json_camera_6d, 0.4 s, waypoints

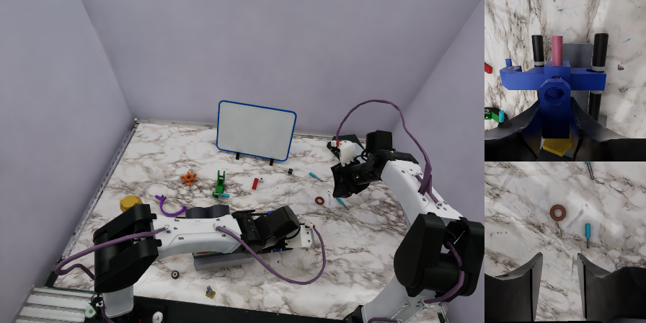R 321 90 814, -29 21 93, 86 -38 35, 44. L 80 222 766, 42 20 88, 11 96 -27, 28. Camera 810, 3 -63 -78
{"right": {"position": [0.321, 0.090, 0.814], "rotation": [-0.425, -0.902, 0.073, 0.859, -0.376, 0.349], "gripper": 0.044}, "left": {"position": [0.080, 0.222, 0.766], "rotation": [0.901, -0.205, -0.383, 0.105, 0.958, -0.265], "gripper": 0.028}}

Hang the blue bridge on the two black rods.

{"right": {"position": [0.321, 0.089, 0.813], "rotation": [-0.430, -0.900, 0.065, 0.857, -0.385, 0.344], "gripper": 0.045}, "left": {"position": [0.080, 0.231, 0.764], "rotation": [0.898, -0.223, -0.380, 0.121, 0.954, -0.274], "gripper": 0.013}}
